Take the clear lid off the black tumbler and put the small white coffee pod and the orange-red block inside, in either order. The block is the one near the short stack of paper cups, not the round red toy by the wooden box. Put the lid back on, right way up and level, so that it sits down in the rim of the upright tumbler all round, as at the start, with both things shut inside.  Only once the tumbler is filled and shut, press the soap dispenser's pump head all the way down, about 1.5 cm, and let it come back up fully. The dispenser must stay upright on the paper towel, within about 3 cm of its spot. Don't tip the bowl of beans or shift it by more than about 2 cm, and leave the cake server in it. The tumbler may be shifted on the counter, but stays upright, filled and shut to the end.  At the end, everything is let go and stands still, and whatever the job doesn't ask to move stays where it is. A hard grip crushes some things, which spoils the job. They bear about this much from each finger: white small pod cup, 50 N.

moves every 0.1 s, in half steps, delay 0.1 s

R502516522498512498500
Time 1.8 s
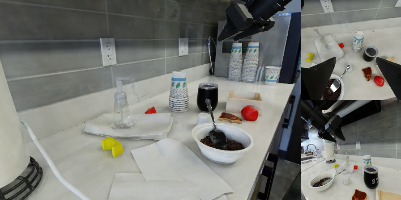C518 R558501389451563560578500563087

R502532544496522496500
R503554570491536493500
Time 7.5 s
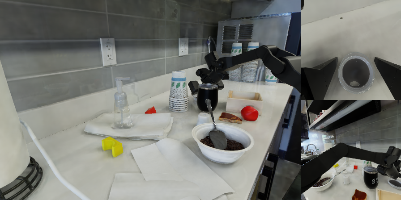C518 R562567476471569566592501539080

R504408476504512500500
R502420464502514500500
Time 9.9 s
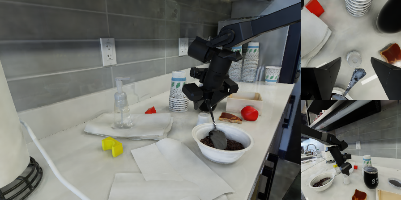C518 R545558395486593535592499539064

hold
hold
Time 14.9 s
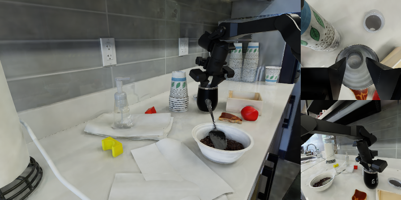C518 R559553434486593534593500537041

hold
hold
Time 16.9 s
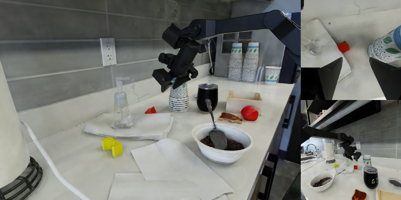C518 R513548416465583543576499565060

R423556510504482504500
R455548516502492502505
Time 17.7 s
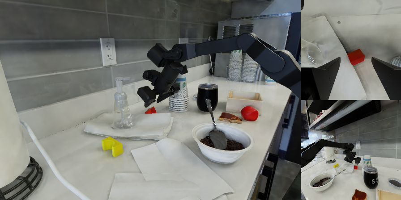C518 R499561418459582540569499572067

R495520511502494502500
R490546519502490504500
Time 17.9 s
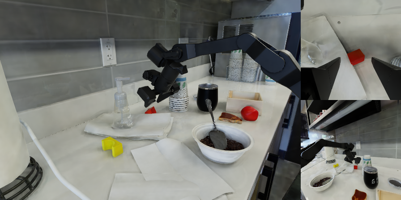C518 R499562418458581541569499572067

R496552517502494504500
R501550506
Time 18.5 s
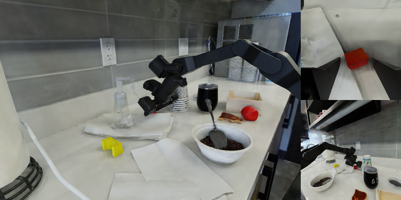C518 R498571420455580540566500575066

R500498500500500500492
R500500500500500500492
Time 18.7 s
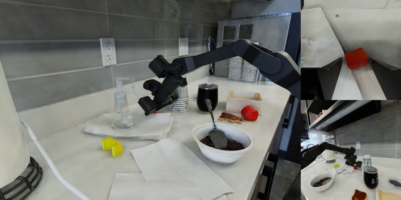C518 R498571420455580540566500575060

R500500500500500500492
R500500500500500500492
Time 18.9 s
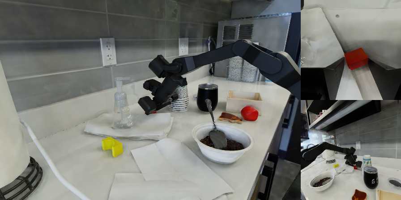C518 R498571420455580540566500575050

R502500500500500500492
R500500500500500500492
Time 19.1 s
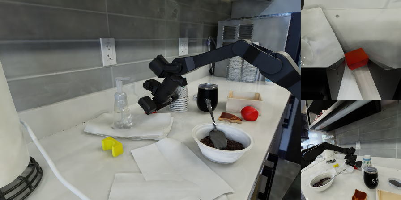C518 R498571420455580540566500575042

R500500500500500500492
R498498500500500500495
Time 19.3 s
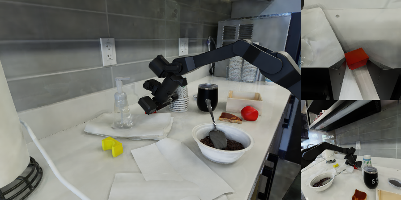C518 R498571420455580540566500575039

R500500502500500500492
R500500500500500500495
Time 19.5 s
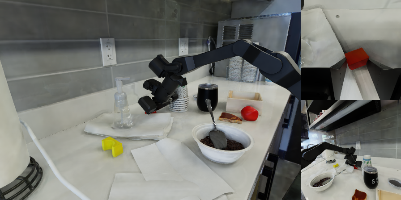C518 R498571420455580540566500575038

R502504500500500498495
R502502500500500500506
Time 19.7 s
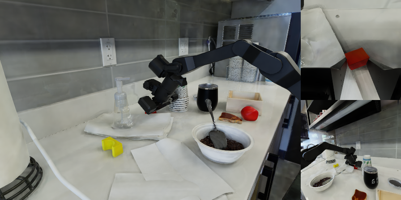C518 R498571420455580540566500575037

hold
hold
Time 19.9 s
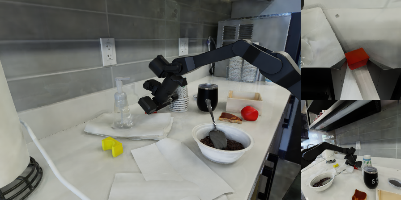C518 R498571420455580540566500575037

hold
hold
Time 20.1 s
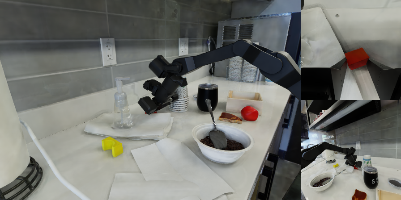C518 R498571420455580540566500575037

R504470496
R509442489500502500500
R528424477502510500500
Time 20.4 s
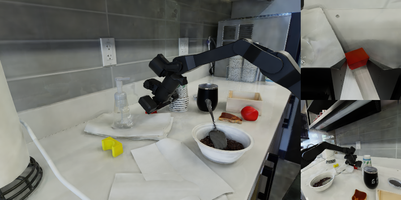C518 R499568420456580539566500575037

R539422466502514502500
R555428466500518500500
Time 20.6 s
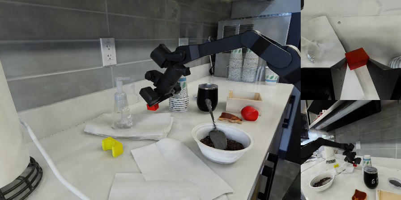C518 R501560417457580542569499573037

R568430473500518500500
R590430497500518500500
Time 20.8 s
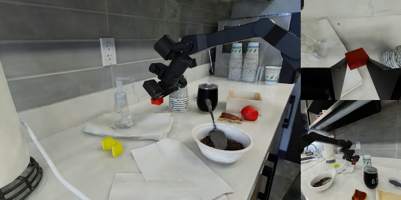C518 R507553414459580544573499568037

R606430514500516500500
R618440532500514500500
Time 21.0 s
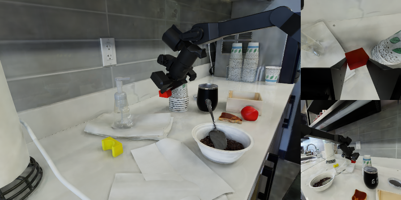C518 R516545414462580547577499564037

R619448540502512500500
R621470546500512500500
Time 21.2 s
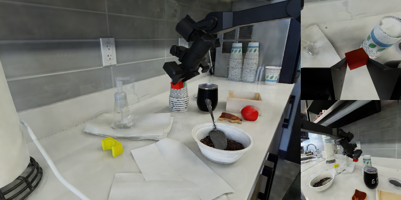C518 R527539418464579549580499560037

R626484550500512500500
R614500551500512500500
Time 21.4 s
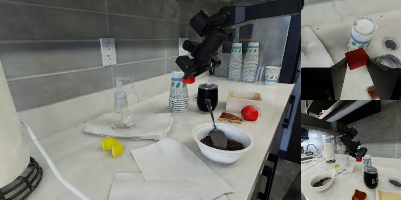C518 R540536422466579551583499556037

R603508548500510500500
R576508535500508500500
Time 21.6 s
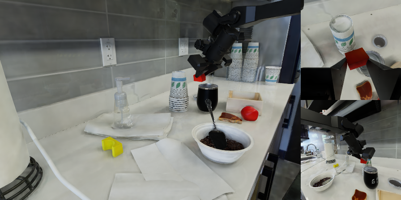C518 R551536427468579552585500553037

R555508525
R525502512
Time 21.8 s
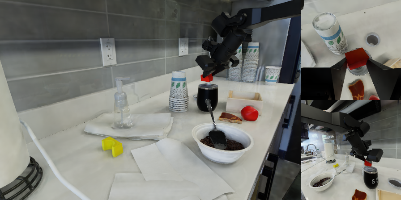C518 R558537431469580552586500551037

R508502503
hold
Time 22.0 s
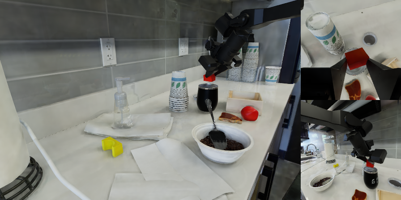C518 R561537432470580552587500550037

hold
hold
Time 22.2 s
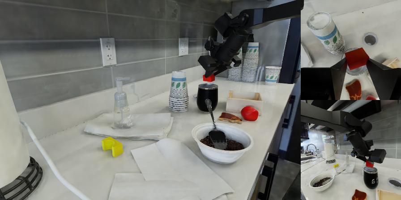C518 R560537432469580552586500551037

hold
R500524502498502500500
R498548504
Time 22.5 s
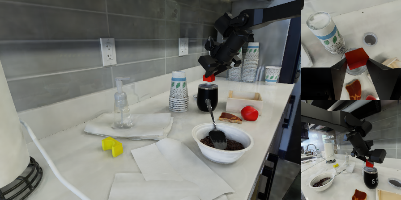C518 R560538432469580552586500550037

R498556502
R498548500
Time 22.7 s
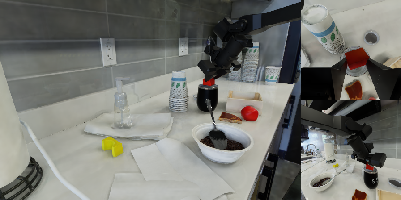C518 R560543432470580552587500550037

R498524500
R500508502
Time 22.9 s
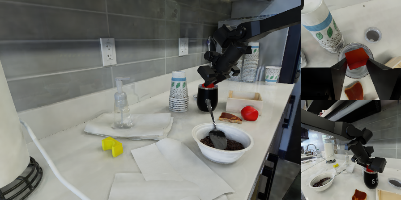C518 R560547432470580552587500550037

R502498502502500500515
R500498502500500500515
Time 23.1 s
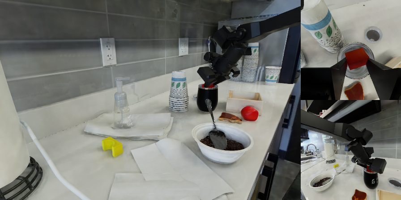C518 R560548432470580552587500550040

R498498500500500500509
hold
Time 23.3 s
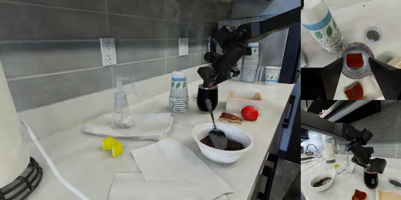C518 R560548432470580552587500550053

hold
hold
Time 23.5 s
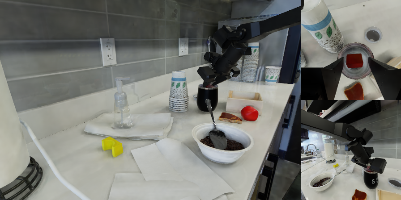C518 R560548432470580552587500550052

hold
R504480498
R508458495
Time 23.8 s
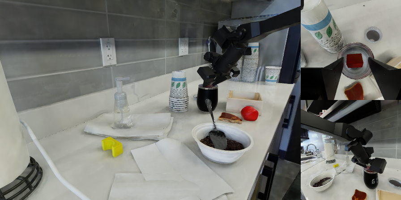C518 R560547432470580552587500550052

R507452507502504502500
R506454523504508502500
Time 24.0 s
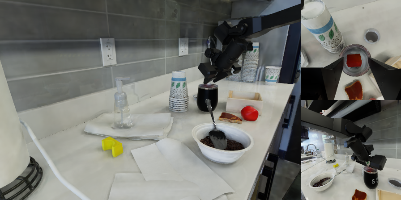C518 R561543432470580552587500550052

R508464541504508502500
R509470553504508502500
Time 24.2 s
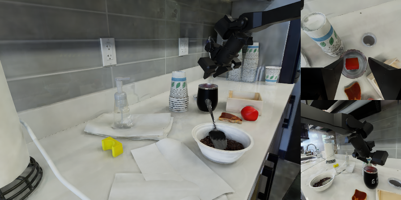C518 R561538435471578555588500548052

R514490577506510503507
R514506597506512503507
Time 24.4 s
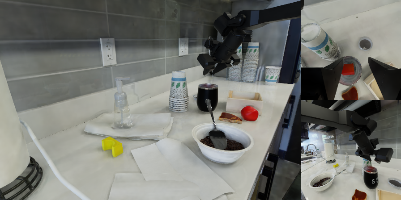C518 R562536441472577557589500545053

R515532607506512503513
R515546607506510503508
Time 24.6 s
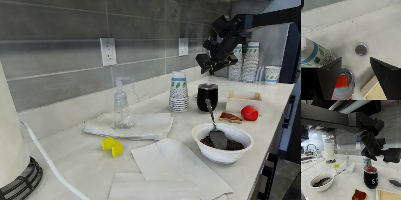C518 R563537451473576560591500541061

R514570597506508503515
R513582587508506503509
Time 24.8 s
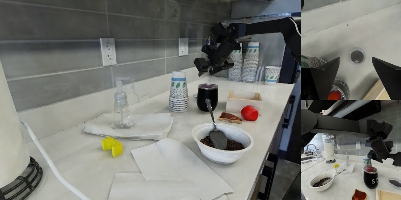C518 R565543462474574562592500538071

R505586570508506503512
R499580554506504503505
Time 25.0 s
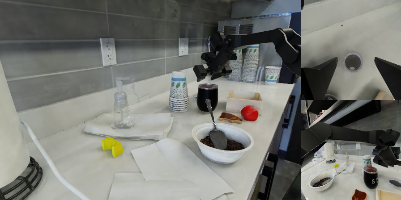C518 R566552470475572565593500536080

R493562533504502502505
R490548517
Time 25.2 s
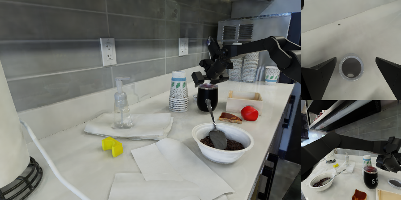C518 R566560474475570567594500535084

R495524507
R498508502
